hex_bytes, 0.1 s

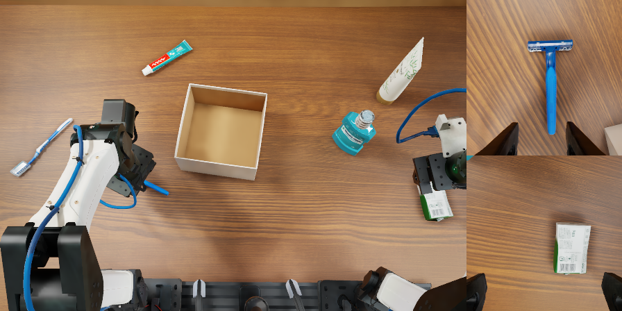R 410 761 204, 7 98 16, 98 -10 15, 83. L -213 855 217, -1 100 -1, 46 1 89, 35. Camera 927, 0 95 30, 100 0 0

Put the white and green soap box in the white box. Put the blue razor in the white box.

79189F8C18327B983521280E82B8947E1819804A0F
